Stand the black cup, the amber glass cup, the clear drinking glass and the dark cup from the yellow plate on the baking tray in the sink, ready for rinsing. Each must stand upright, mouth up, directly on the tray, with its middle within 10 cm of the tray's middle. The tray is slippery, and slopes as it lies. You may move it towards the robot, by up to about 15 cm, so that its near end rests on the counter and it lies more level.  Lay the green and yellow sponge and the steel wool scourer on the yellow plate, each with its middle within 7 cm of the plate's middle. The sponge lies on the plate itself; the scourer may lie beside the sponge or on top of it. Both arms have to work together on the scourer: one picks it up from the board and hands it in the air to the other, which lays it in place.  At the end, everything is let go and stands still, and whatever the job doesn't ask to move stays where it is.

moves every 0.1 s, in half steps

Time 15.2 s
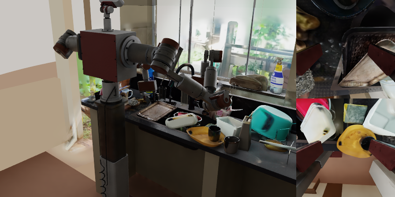C520 R585659673499600504583503444084e583640612 L502703800516598492591483463084e416629771 E500543

R401580639508456514500e437532572
R363598659511448514500e416536584
R326606670514442512500e398536590
R299606668517438509500e385530590
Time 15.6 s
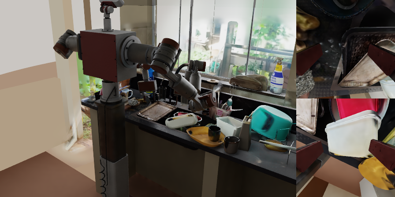C520 R554681707487599511597515483084e565646629 L502703800516598492591483463084e416629771 E500543

R284602646517436505500e380522584
R281590626518438501500e380512574
R294574600519442498500e387506560
R323554575518452496500e403500548
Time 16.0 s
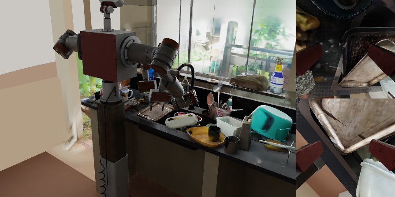C520 R510699733481597517595514529084e542649644 L502703800516598492591483463084e416629771 E500543

R364536553515464496500e426496535
R420518527508478497500e455496520
R466504509503492498500e481498508
R491500502
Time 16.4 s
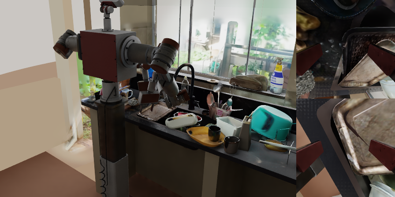C520 R494702738480596519590510543084e533649648 L502703800516598492591483463084e416629771 E500543

hold
hold
hold
R502508499496490498460 L500506500502500499460
R502516499492480496460 L502514499502500499460
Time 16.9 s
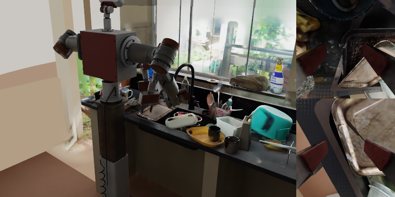C520 R495704738481597518589509546065e533648649 L502703800516598493591483463066e416629771 E500543

R503522498489474493474 L502516499500500500460
R503524498488470491490 L500516497500500500477
R502522499488470491500 L503514498500500500491
R502520499488472491500e495464542 L503514498e500492510
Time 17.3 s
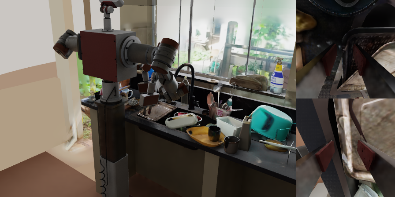C520 R496710737485599504576509565041e532642657 L503707799516598493591482462029e416630771 E500543

R500518500491482495500e498474530 L502514499e497492512
R501516502495490497500 L502514499
R500518500 L502514499
R500520500 L503514498
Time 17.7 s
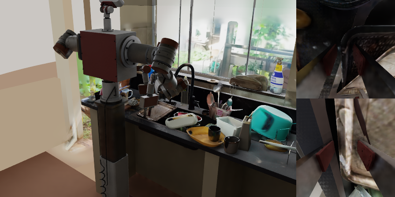C520 R496713737487599499571510570040e531639661 L503710799516598493591483463028e416629771 E500543

R499512498 L502514499
L502514499
R495500494501498502500 L500510497500502500472
R495502487498496501500 L502504499500502500472e494494512
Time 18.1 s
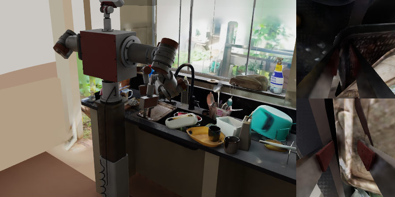C520 R496714737487599499570510570040e531639660 L505711798517598493590482461016e418628771 E500543

R496502488 L500500500500500500486e494492515
R495500491498496501500 L497500502500498500486
R494502489500496503500 L497502500500498500486
R496502488498496501500
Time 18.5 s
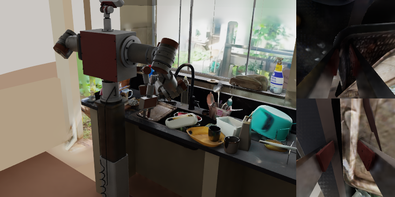C520 R495715735486599498568512572040e531640659 L505711798517598493590481461016e417627773 E500543

R497502490
R495500491498498501500
R495500491
R497502492498498501500
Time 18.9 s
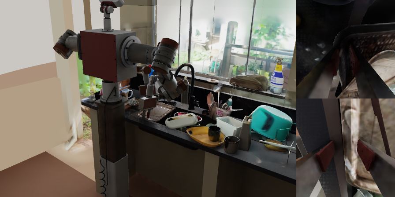C520 R494715733485599496567513573040e531641658 L505711798517598493590481461015e417627773 E500543

R497502492 Le499492511
R497500492498498501500 Le497490512
R498500494
R498502494498498501500
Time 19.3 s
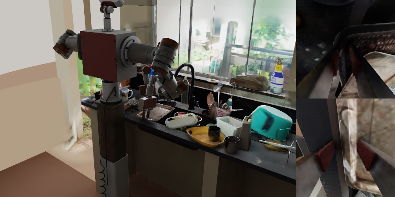C520 R493715731485599495566514574040e531641658 L505712798517598493590481461015e416626774 E500543

R498502494
R499500496
R499500496500498500500
R499502496
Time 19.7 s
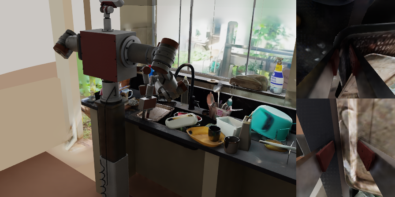C520 R493715731485599495565514574040e531642657 L505712798517598493590481461015e416626774 E500543

R499500496
R499500496498498501500
R498502494
R498500494 Le497492510
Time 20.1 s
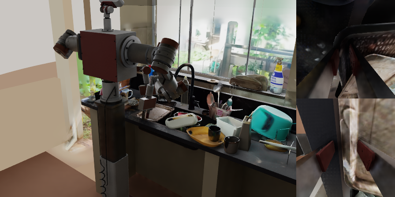C520 R493715730484599494564515575040e531642657 L505711798517598493590481461015e416626774 E500543

R498500497 Le499490511
R499502496498498501500
R499500496
R498500497503498498492
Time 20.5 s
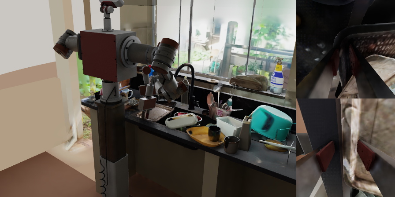C520 R492715729484599495563514576038e531642656 L505711798517598493590481461015e416625776 E500543

R500502500508500494491
R502502499509500493495
R500500497509500493500
R500500497509500493490
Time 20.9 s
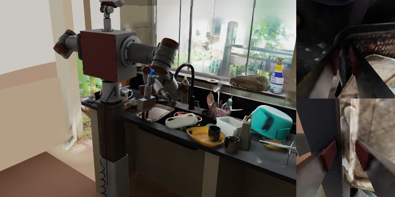C520 R492715729489599501564507577033e532645654 L505711798517598493590481461015e416625776 E500543

R500502500508500491491
R500502500508500491500
R499500498509500493500
R499500498505500496486
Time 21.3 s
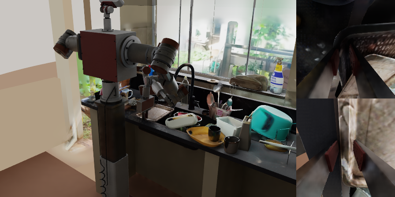C520 R493714730496600509564496577024e533647651 L505711798517598493590481461015e416625776 E500543

R500502497500500500486
R498502497498500501491
R499500498500500500491
R499500498500500500491
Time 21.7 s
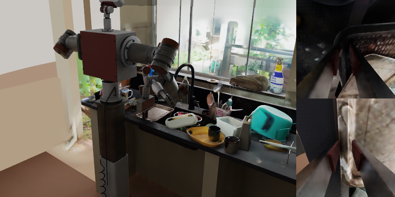C520 R493714730496599509564496577021e533647651 L505711798517598493590481461015e416625776 E500543

hold
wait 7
R498494497495500504490
R496484495492500506490
R499482496492500506490
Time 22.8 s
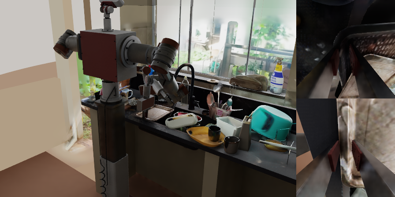C520 R492713729493600505564501577021e533646652 L505711798518598493590481461015e416625776 E500543

R498482497492500506490
R490488490498500501490
R482494484503498498490
R482500481505498496490
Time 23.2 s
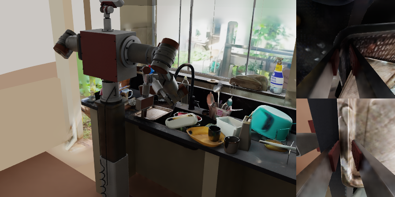C520 R490711727492600504564503577020e533646652 L505711798518598493590481461015e416625776 E500543

R484504482505498493490
R489510489503498495490
R493514495505500496490e485514484
R499508498503500498521e487512487 L498500501500500500514
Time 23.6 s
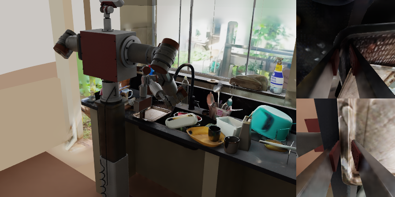C520 R487712724495600507563497578025e531649649 L505711798517598493590481461018e416625776 E500543

R499502498500500500521 L498500501500500500512
R500500500500500500509 L498502501500500500505
hold
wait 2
R500480497 L497482500
